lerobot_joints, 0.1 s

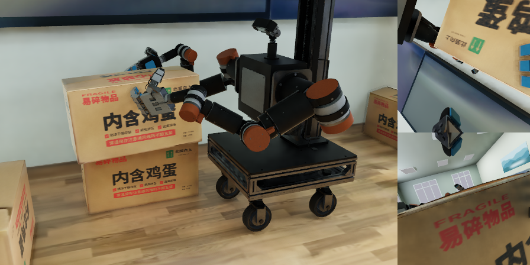R joints 155 -64 80 109 38 -95 -72, 483 -441 738, -10 99 12, -58 -15 80, 142, tips -101 -34 150, -171 -209 120, -143 -230 116, -112 -247 115. L joints -148 -100 -75 60 -47 -57 102, 541 -33 734, -59 -72 36, 28 -61 -74, 141, tips -104 36 147, -155 201 129, -123 216 130, -94 233 128. Camera 938 1619 1111, -32 -88 -34, -94 34 0
{"right_j1.pos": 155.4, "right_j2.pos": -64.1, "right_j3.pos": 80.4, "right_j4.pos": 108.8, "right_j5.pos": 37.7, "right_j6.pos": -94.6, "right_j7.pos": -71.6, "right_grip.pos": 100, "right_thumb_x.pos": -101.3, "right_thumb_y.pos": -33.6, "right_thumb_z.pos": 149.6, "right_index_x.pos": -170.6, "right_index_y.pos": -209.0, "right_index_z.pos": 119.9, "right_middle_x.pos": -142.7, "right_middle_y.pos": -229.7, "right_middle_z.pos": 115.7, "right_ring_x.pos": -112.0, "right_ring_y.pos": -246.6, "right_ring_z.pos": 115.1, "left_j1.pos": -148.1, "left_j2.pos": -99.6, "left_j3.pos": -74.6, "left_j4.pos": 60.3, "left_j5.pos": -47.4, "left_j6.pos": -56.7, "left_j7.pos": 102.2, "left_grip.pos": 97, "left_thumb_x.pos": -104.3, "left_thumb_y.pos": 35.6, "left_thumb_z.pos": 147.0, "left_index_x.pos": -154.6, "left_index_y.pos": 201.2, "left_index_z.pos": 129.4, "left_middle_x.pos": -123.3, "left_middle_y.pos": 215.8, "left_middle_z.pos": 129.7, "left_ring_x.pos": -93.6, "left_ring_y.pos": 232.9, "left_ring_z.pos": 127.7}

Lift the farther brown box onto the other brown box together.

{"right_j1.pos": 154.9, "right_j2.pos": -62.5, "right_j3.pos": 81.0, "right_j4.pos": 109.0, "right_j5.pos": 39.2, "right_j6.pos": -94.2, "right_j7.pos": -71.9, "right_grip.pos": 100, "right_thumb_x.pos": -101.7, "right_thumb_y.pos": -34.2, "right_thumb_z.pos": 149.5, "right_index_x.pos": -171.2, "right_index_y.pos": -209.8, "right_index_z.pos": 119.1, "right_middle_x.pos": -143.1, "right_middle_y.pos": -230.2, "right_middle_z.pos": 115.1, "right_ring_x.pos": -112.2, "right_ring_y.pos": -246.9, "right_ring_z.pos": 114.8, "left_j1.pos": -147.7, "left_j2.pos": -100.4, "left_j3.pos": -74.0, "left_j4.pos": 60.6, "left_j5.pos": -46.6, "left_j6.pos": -56.1, "left_j7.pos": 101.5, "left_grip.pos": 100, "left_thumb_x.pos": -104.5, "left_thumb_y.pos": 35.5, "left_thumb_z.pos": 147.0, "left_index_x.pos": -154.1, "left_index_y.pos": 200.4, "left_index_z.pos": 129.8, "left_middle_x.pos": -123.0, "left_middle_y.pos": 215.3, "left_middle_z.pos": 130.0, "left_ring_x.pos": -94.0, "left_ring_y.pos": 233.5, "left_ring_z.pos": 127.4}
